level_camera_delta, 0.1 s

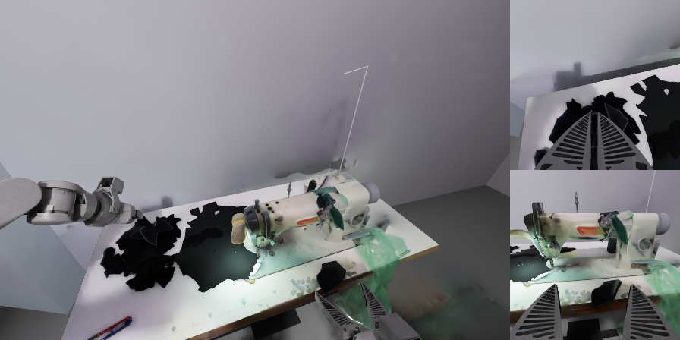R 224 562 278, -17 34 92, 98 0 18, 118. L -419 542 532, -3 77 63, 100 0 5, 8. Base. Camera 667, 0 54 84, 100 0 0

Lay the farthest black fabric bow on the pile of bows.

R500500500500500500502 L480521496500500500492
